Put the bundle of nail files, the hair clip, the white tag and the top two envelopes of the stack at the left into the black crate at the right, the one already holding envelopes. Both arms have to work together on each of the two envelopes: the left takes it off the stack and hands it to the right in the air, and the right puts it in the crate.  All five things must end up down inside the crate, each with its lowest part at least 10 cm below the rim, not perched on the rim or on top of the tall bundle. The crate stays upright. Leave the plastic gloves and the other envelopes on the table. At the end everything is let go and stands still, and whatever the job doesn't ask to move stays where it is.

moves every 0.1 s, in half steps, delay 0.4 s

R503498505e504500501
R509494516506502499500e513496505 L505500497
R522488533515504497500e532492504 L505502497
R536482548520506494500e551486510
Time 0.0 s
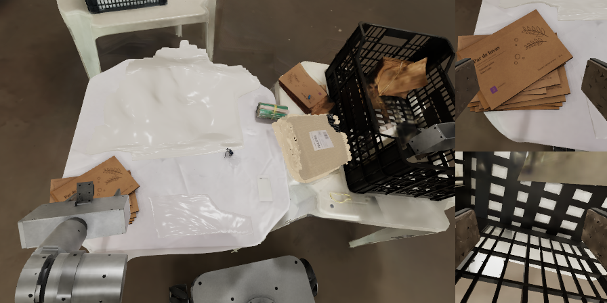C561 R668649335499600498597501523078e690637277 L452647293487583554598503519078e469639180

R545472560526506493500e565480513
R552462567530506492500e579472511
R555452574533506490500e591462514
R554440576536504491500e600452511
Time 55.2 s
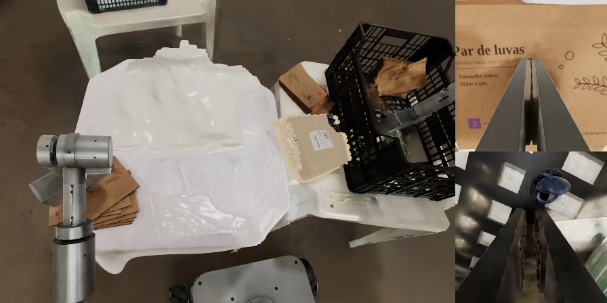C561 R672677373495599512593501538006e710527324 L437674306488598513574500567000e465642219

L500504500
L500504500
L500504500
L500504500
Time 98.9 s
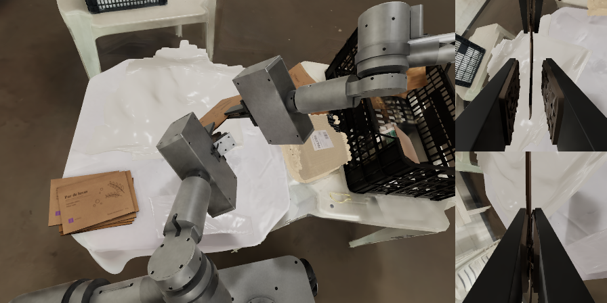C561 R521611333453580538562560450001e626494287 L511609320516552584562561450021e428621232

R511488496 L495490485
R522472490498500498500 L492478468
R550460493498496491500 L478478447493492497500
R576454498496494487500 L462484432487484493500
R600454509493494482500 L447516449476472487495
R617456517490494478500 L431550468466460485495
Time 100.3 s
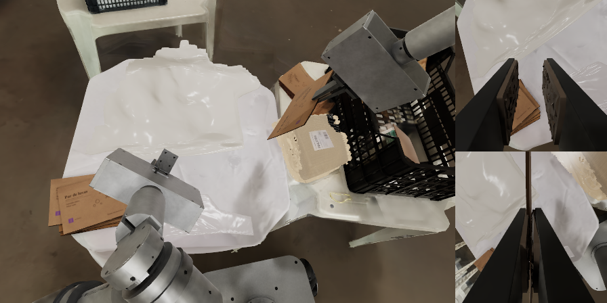C561 R568594337478595524584531455001e664483298 L483622301493582556591528471016e441630230

R627488529491492474500 L429564476465458483500
R627490529489492473500 L429568476465458483500
R627492527489490473500 L435574477468462486500
R627494527491490474500 L443582481470466486500
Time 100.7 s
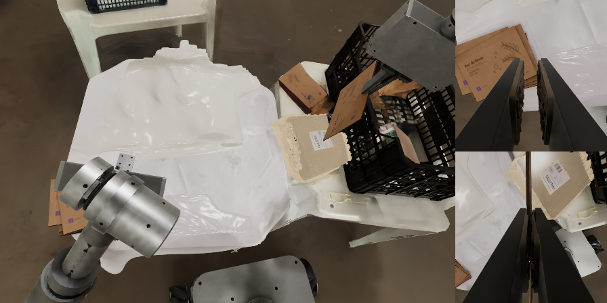C561 R596590343497599514591508460001e677484301 L467635296490596528599511498008e446634227

R627496527491492474500 L458582484478474490492
R627498527491492474500 L471576490487482493492
R627500527491490474500 L483564493493490497500
R627502529489490473500e515500499 L493554495494496499500
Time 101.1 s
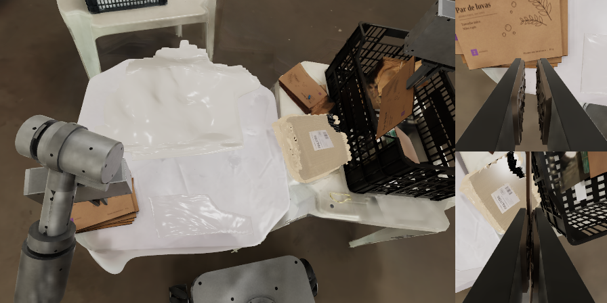C561 R623588349517598507594486468001e685485301 L452651291498600501597502526007e448636224

R627510527489492473500e508502502 L498538498
R627516527491492472500 L500526498
R623532526491490472500 L500512500
R619544525489490473500
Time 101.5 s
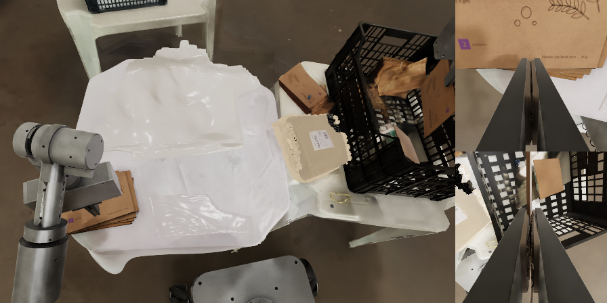C561 R651587355536593502591465477001e691486302 L447666289503600491593500538000e449638219

R606568521490492476500
R590588518492492476500
R557608509493494482500
R529622506494496489500
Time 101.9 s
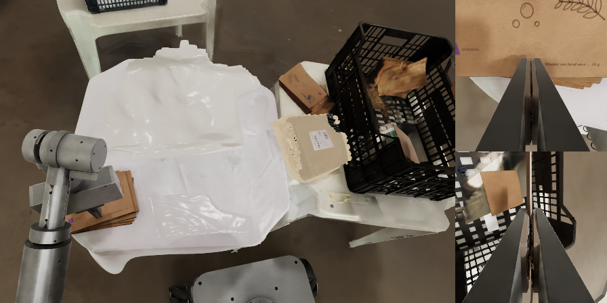C561 R675591360553585499584448486001e692487303 L447671289503599490593500538000e450638217

R516628501496496491500
R509630498497496493500
R511620498497498495500
R513610496
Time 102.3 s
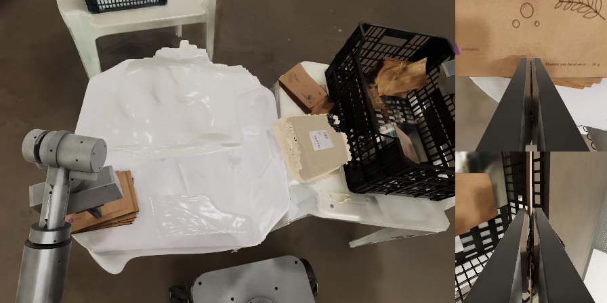C561 R695612364567574498574433494001e688496313 L447671289503599490593500538000e450638217

R515596495498498498500
R517582497
R516564499498500498500
R517552497
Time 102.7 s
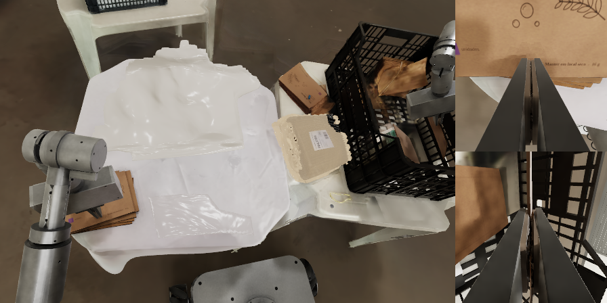C561 R697636364570572498572430497001e680510324 L447671289503599490593500538000e450638217

R513536498
R511524498
R506512499500500500526
R502504500500500500526
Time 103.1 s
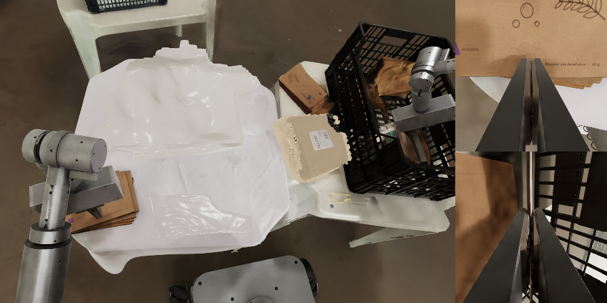C561 R701655364571571498571429498001e676523330 L447671289503599490593500538000e450638217

R500500500500500500511
hold
hold
hold
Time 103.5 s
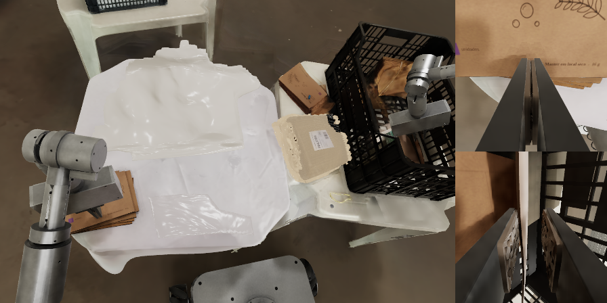C561 R702659364571571497571429498016e676527331 L447671289503599490593500538000e450638217

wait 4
R485486501 L509506485
R473472501 L518512471
R473446503501500516500 L526520458
R477426502502500533500 L530524451
R489420504503500545500 L521526465
R494424501503500556500 L509528483
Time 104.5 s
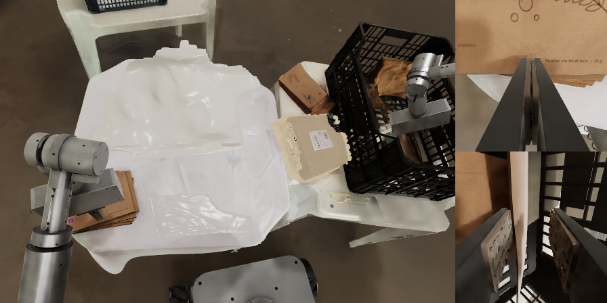C561 R702658364571571498571429498026e675526331 L448672288503599490593501538000e450638216

R498450502503502560500 L496516501
R495476503502502562500 L489504514
R458466498508502553505 L490500518
R423446495512502543505 L491500517
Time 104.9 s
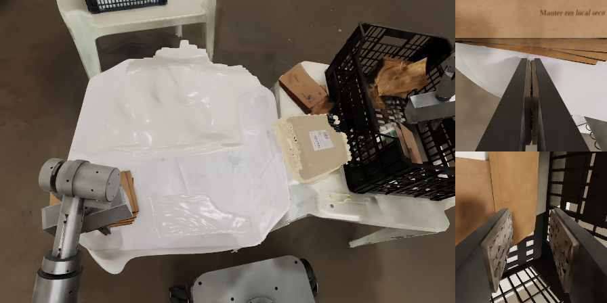C561 R696643364549587498587451499026e695509320 L453677280503600491593500537000e454640206

R399432495513500527508 L491500513
R395426494516502511507 L493500513
R397428494515498505506 L493500513
R405432496512496500505 L491498513
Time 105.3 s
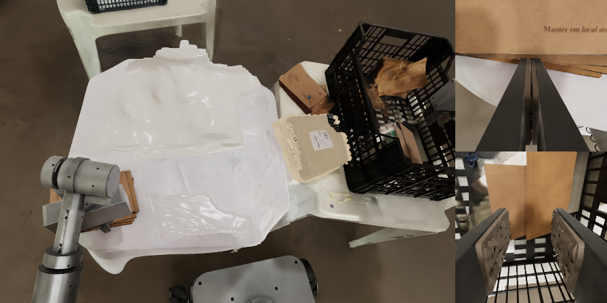C561 R690635363510599502599490497031e723503304 L451678282503599490593501538000e454640207

R420442495510498500506 L491498513
R430450494510498500505 L491498513
R444460497508498500500 L497478506
R454468497506498499500 L502458500
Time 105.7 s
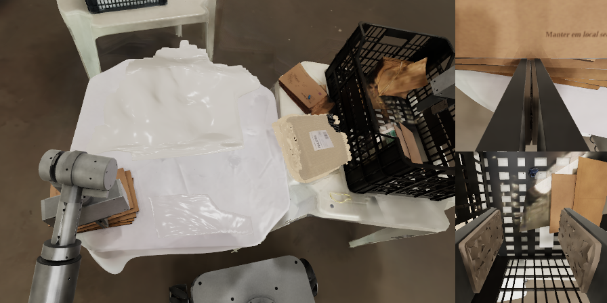C561 R668620362500599512600500496042e724499299 L450678285503599490593501538000e453640210

R468478498e476482497 L494440511
R478486500504500501500 L485428524
R490494500 L485434526
L488444522
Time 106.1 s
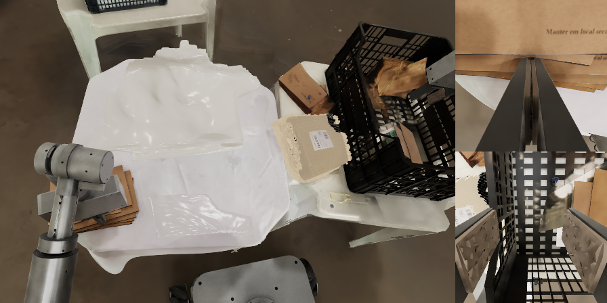C561 R655611361500598519600500497047e719495298 L449677286503599490593501537000e452639212

L493460517
L495474513
L497488506
hold
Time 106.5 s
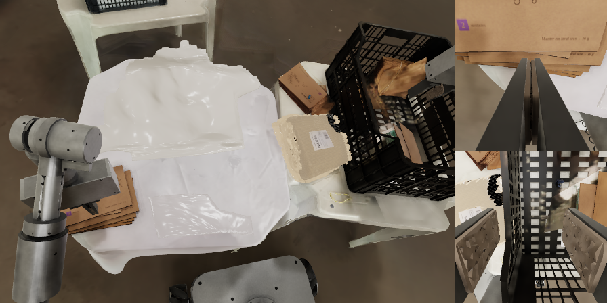C561 R650607361500598521600500497047e715492298 L446662290503599490593501537000e449637223

hold
hold
L500500500500500500540
L500500500500500500540
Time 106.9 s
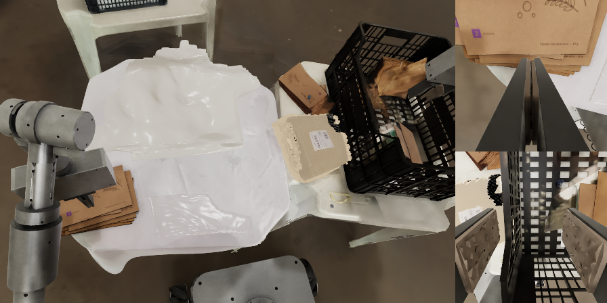C561 R650607361500598521600500497047e715492298 L445657292503600491593501537000e448636227

L500500500500500500523
hold
hold
hold
hold
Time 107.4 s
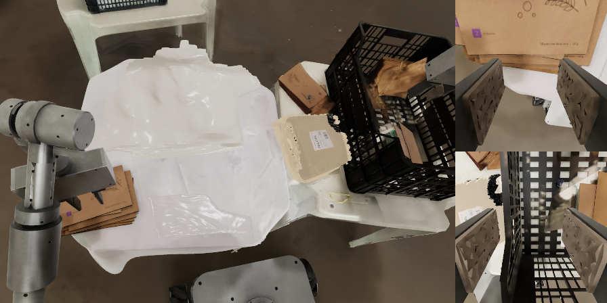C561 R650607361500598521600500497047e715492298 L445657292503600491593501537039e448635227

hold
hold
hold
hold
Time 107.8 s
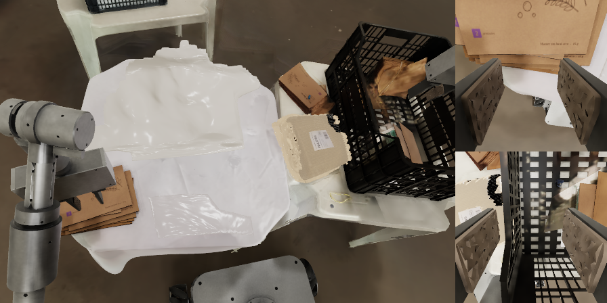C561 R650607361500598521600500497047e715492298 L445657292503600491593501537040e448635227

hold
hold
hold
hold
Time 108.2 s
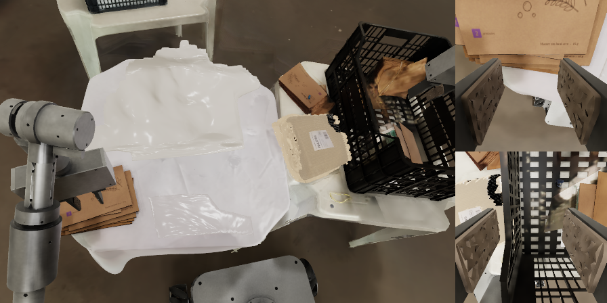C561 R650607361500598521600500497047e715492298 L445657292503600491593501537040e448635227

hold
hold
hold
hold
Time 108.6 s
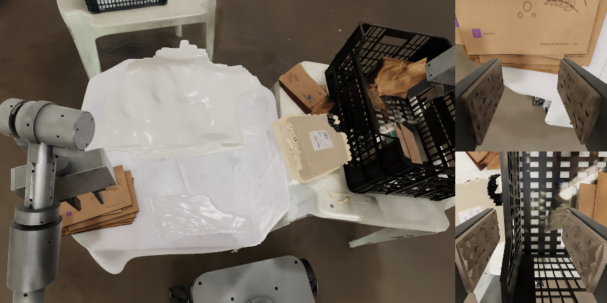C561 R650607361500598521600500497047e715492298 L445657292503600491593501537040e448635227

done
